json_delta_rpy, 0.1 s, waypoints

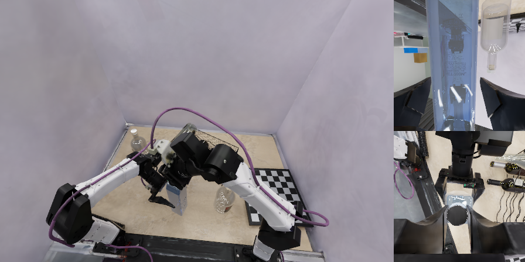R 164 61 358, 21 66 -72, 95 -31 0, 33. L 162 56 207, -32 -73 -61, 92 -40 0, 87. Camera -94 -27 873, 70 3 -72, 8 -100 3

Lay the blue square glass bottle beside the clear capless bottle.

{"right": {"position": {"x": -0.2, "y": -0.2, "z": 0.5}, "rotation": {"roll": -0.1, "pitch": 0.0, "yaw": -0.1}, "grip": 0.00}, "left": {"position": {"x": -0.1, "y": -7.6, "z": -0.1}, "rotation": {"roll": 0.4, "pitch": -0.4, "yaw": -0.1}}}
